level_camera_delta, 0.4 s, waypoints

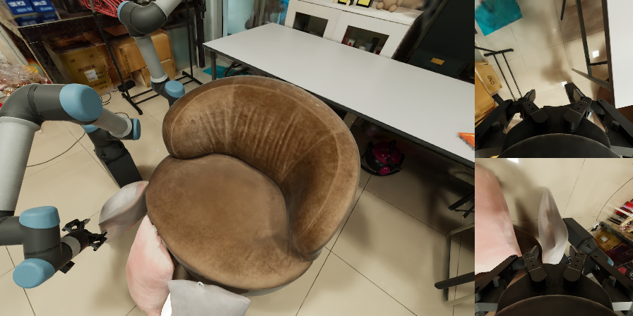R -511 819 335, -8 69 72, -80 -47 37, 68. L -221 387 1577, -1 100 0, 54 1 -84, 85. Camera 1229, 5 74 67, 100 -6 0

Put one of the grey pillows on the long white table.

R493551550500499500500 L500500500500500500500
